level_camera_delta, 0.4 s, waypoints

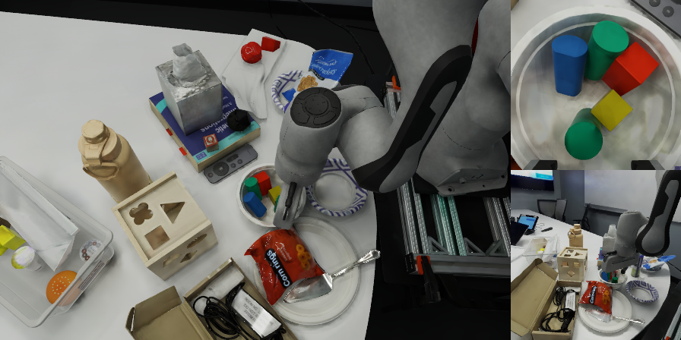R 80 682 297, -3 100 -2, 28 3 96, 44. Camera 777, 1 89 45, 100 -1 0

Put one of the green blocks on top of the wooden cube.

R488505494501499501501
